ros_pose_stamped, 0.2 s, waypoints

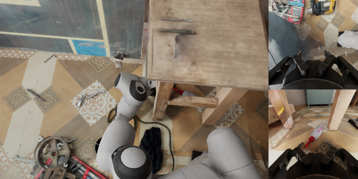R 187 -627 28, -86 -17 -48, -19 98 0, 85. L 335 271 327, 4 2 -100, -100 5 -3, 85. Camera 301 -171 1057, 9 -39 -92, -98 -22 0
right_pose: {position: {x: 0.1869, y: -0.6273, z: 0.0285}, orientation: {x: 0.083, y: -0.855, z: 0.052, w: 0.510}}
right_gripper: {position: 0.0848}
left_pose: {position: {x: 0.3349, y: 0.2710, z: 0.3265}, orientation: {x: -0.689, y: 0.724, z: -0.005, w: 0.020}}
left_gripper: {position: 0.0849}

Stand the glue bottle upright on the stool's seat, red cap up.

right_pose: {position: {x: 0.1864, y: -0.6270, z: 0.0272}, orientation: {x: 0.082, y: -0.855, z: 0.048, w: 0.509}}
right_gripper: {position: 0.0850}
